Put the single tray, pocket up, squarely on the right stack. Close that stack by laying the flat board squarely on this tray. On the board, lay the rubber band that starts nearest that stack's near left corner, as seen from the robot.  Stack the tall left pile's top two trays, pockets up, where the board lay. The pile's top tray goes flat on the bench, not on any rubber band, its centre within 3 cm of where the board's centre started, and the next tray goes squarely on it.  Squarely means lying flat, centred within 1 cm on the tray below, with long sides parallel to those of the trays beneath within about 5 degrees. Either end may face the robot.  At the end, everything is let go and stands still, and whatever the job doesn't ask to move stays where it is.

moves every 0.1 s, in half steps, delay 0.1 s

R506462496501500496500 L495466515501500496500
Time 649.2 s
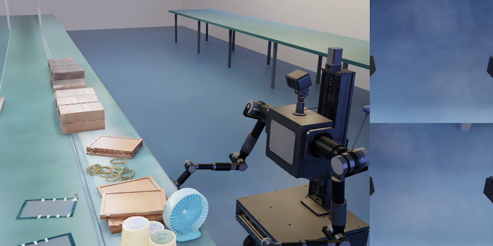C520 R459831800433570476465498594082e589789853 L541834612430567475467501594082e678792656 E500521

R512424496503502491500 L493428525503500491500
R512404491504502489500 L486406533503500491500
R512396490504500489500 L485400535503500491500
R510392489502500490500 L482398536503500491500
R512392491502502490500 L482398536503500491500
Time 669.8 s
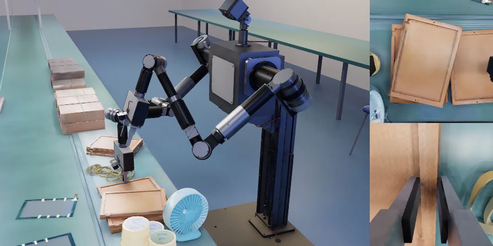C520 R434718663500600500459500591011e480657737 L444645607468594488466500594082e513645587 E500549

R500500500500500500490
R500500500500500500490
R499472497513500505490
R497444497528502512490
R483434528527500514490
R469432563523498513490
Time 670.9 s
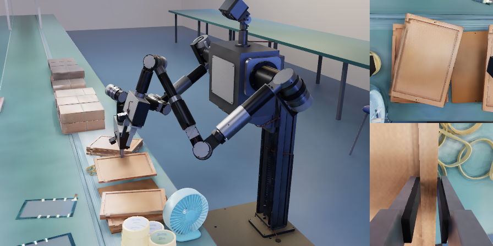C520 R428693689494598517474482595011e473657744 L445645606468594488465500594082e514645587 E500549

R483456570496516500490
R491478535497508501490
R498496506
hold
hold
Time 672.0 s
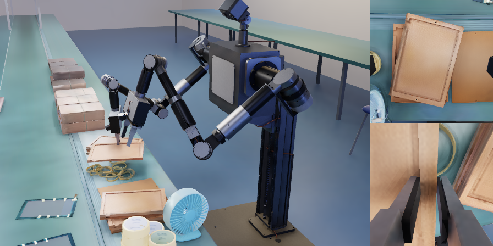C520 R417699735504600501503499600011e471673775 L445645606468594488465500594082e514645587 E500549

R483534788499542508490e554556684
R499514694504526508490e540528623
R502504575503510503490e518508549
R502500513
hold
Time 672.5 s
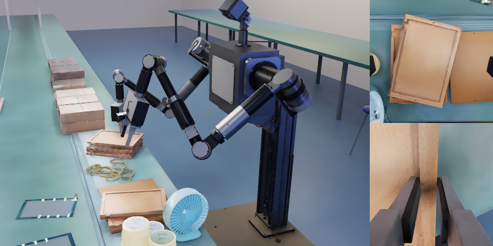C520 R416704778501600501524499597011e479683805 L444645607468594489466500594082e513645587 E500549

hold
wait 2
R498508499
R496516499
R496516501
R496516501
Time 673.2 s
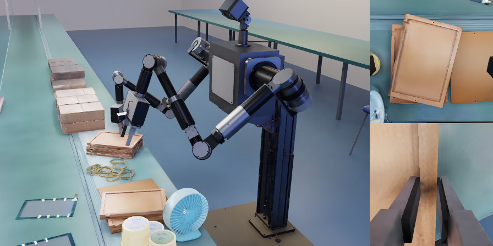C520 R415706778501600501524499597011e480684805 L444645607468594489466500594082e513645587 E500549

R498510499499500502514
R500502500499500502512
hold
hold
hold
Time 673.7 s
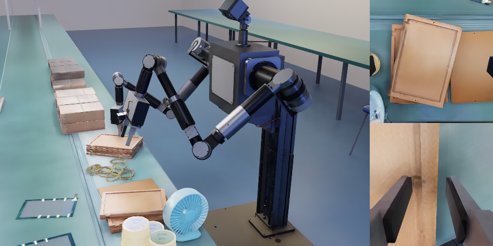C520 R414706778500600501524499597024e481684804 L444645607468594489466500594082e513645587 E500549

hold
R500468500
R500436500
R530432477483500505516
R564436453468500507516
R574442448465500509500
R575442446464500510500
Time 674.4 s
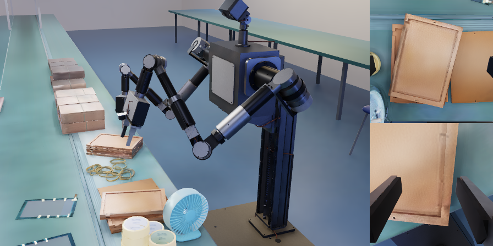C520 R425690769495598482523519596040e482685800 L444645606468594488466500594082e513645587 E500549

R566448454469500508500
R557456461475500506500
R531476479486500503500
R506496496e505502504
hold
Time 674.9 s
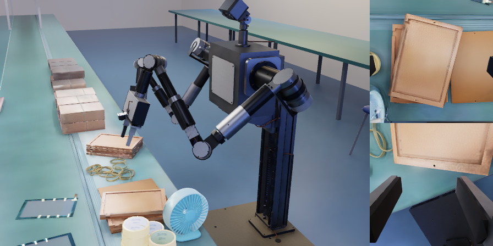C520 R437681761491593464521537590040e489688792 L444645606468594488466500594082e513645587 E500549

hold
hold
hold
R505506491498496499500e509504499
R519528466492482499500e536514496
R539552435481468499500e568526495
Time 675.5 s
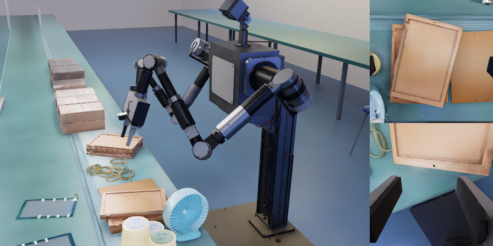C520 R438684758493592461516540590040e495689793 L444645606468594488466500594082e514645587 E500549

R565570409471456498500e601532492
R595578386461450496500e629532492
R618574370448454496500e653526490
R636560367438462494500e672514490
R644538369431476492500e681498489
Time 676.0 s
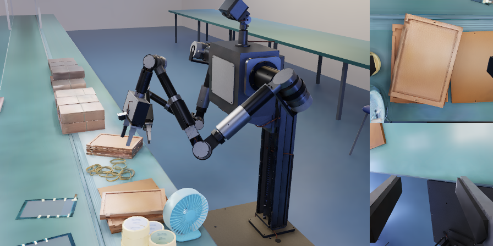C520 R467702722517561422480579557040e532694790 L444645606468594488466500594082e514645587 E500549

R634518383429494491500e683478490
R616504404434510489500e679460489
R591498431443524488500e664446488
R565500456452534485500e647436488
R547508477466538483500e624434488
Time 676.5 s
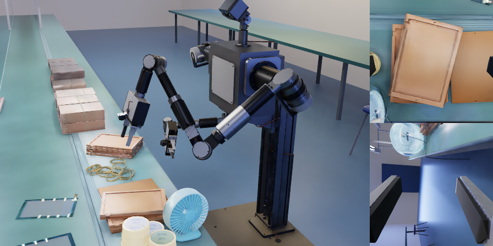C520 R489702702506512401489599511040e570686787 L444645606468594488466500594082e514645587 E500549

R533516491478536484500e598438489
R523518500488528487500e569452491
R514514503495516492500e538470495
R506504502498506495500e512490496
hold
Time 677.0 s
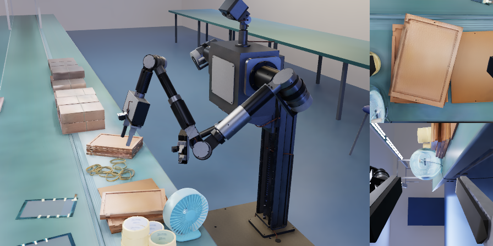C520 R494706701485501401500600501040e588675785 L444645606468594488466500594082e514645587 E500549

hold
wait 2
R494508483497502501500e493504495
R485528437496506501500e483508481
R483548389496510501500e476512466
R494560364498510499500e472512460
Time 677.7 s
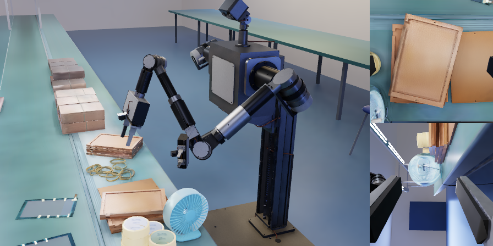C520 R491712689479499402499600499040e586676782 L444645606468594488466500594082e514645587 E500549

R511558372503506499500e475510463
R515536414e482506474
R506510466e493502491
R500500494
hold
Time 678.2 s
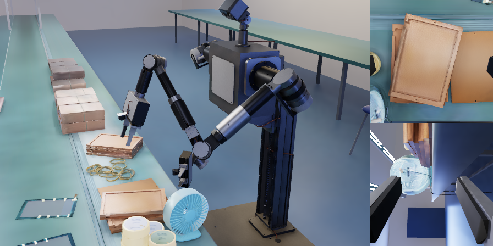C520 R493721670477500403500600500040e581678776 L444645606468594488466500594082e513645587 E500549

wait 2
L492504505e499498504
L472522518503498497500e495500513
L450548533504498495500e494502523
L430570545504498495500e491504531
L421592554505498493500e491504537
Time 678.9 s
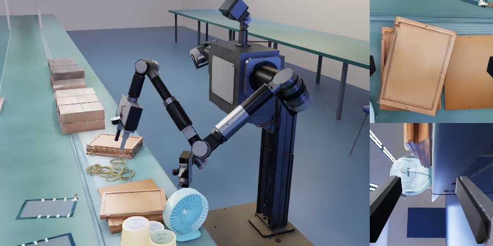C520 R493721670477500403500600500040e581678776 L431657614471595491464498593082e512645592 E500549

L421610558505496493500e490504543
L426620556502496494500e492504546
L434626552500498494500e492502546
L447626547500498494500e492500546
L460616539498498495500e493500542
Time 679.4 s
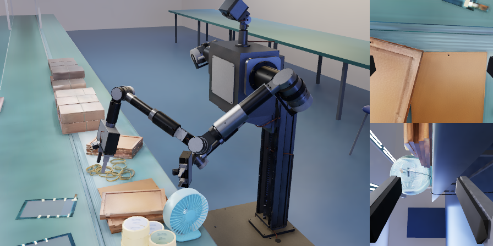C520 R493721670477500403500600500040e581678776 L412690627475596492462498592082e510646603 E500549

L472600530e495500537
L484574522e497500526
L494544511e499500515
L499516504e497498508
hold
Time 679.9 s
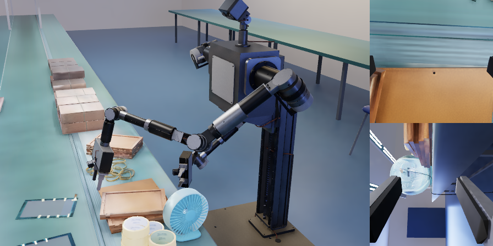C520 R493721670477500403500600500040e581678776 L409703631476597491462499592082e510647608 E500549

hold
hold
hold
L500502500498500499467
L500504500498500499467
L499504502500500500491
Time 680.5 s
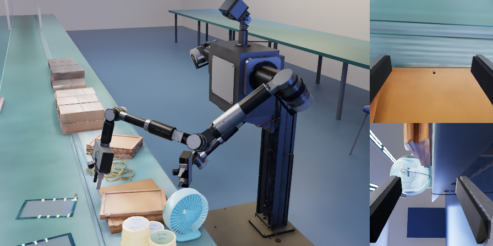C520 R493721670477500403500600500040e581678776 L409704631476597490462500592051e509647608 E500549

L499506502e494486481
L500506500e494484476
L499504491
L499506497
L500508500
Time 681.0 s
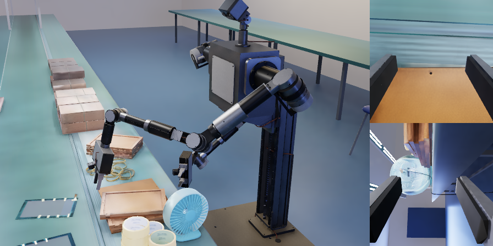C520 R493721670477500403500600500040e581678776 L409706632476597491462500592050e509645606 E500549

L500506500e497490486
L500506500e495488485
L500506494
L501506498
L500506500
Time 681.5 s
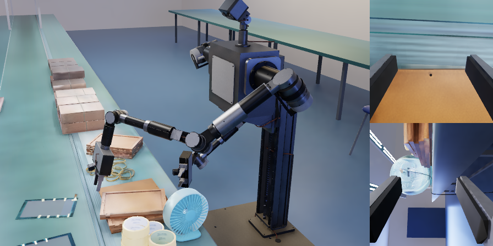C520 R493721670477500403500600500040e581678776 L409707632476597491462500593050e508644604 E500549

L500506500
L501506498
L501508498
L500508500
L500508500
